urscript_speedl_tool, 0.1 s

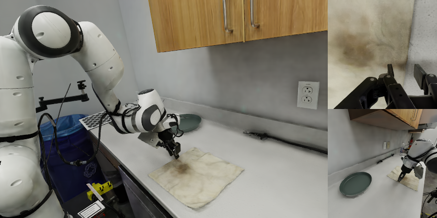R -37 492 760, 18 97 13, -62 0 79, 35. Camera 525, -6 32 95, 99 17 0

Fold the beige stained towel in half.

speedl(in_tool([0.017, 0.002, 0.016, -0.02, -0.02, -0.02]), a=5)
rq_move(150)
